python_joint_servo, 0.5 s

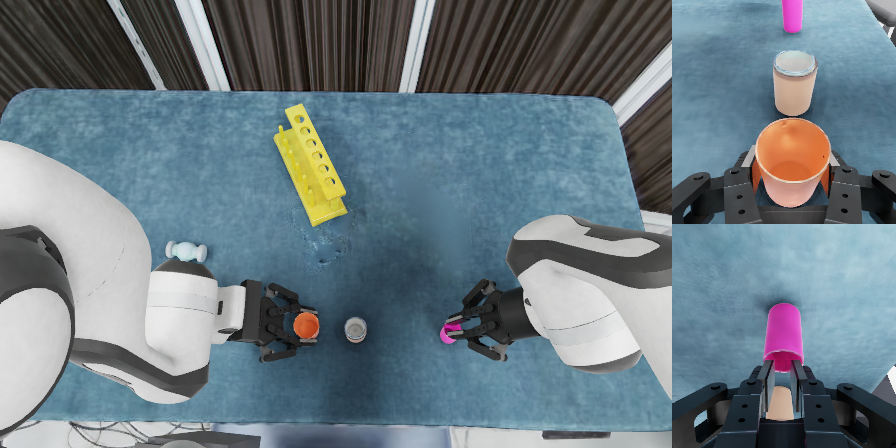R joints 14 -6 -22 -165 51 137 -13, 290 -194 77, -8 57 -81, -99 -10 3, 15. L joints 1 14 -7 -163 -98 127 131, 275 66 29, 7 -82 -57, -100 -9 1, 41. Camera 137 -12 849, 39 5 -92, 9 -100 -2
right.servo_j([0.242, -0.096, -0.376, -2.886, 0.897, 2.396, -0.227])
right.gripper.move(0.015)
left.servo_j([0.025, 0.244, -0.124, -2.846, -1.719, 2.219, 2.294])
left.gripper.move(0.041)

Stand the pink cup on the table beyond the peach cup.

right.servo_j([0.263, -0.076, -0.382, -2.883, 0.958, 2.420, -0.279])
left.servo_j([0.025, 0.244, -0.126, -2.846, -1.723, 2.219, 2.294])
left.gripper.move(0.001)
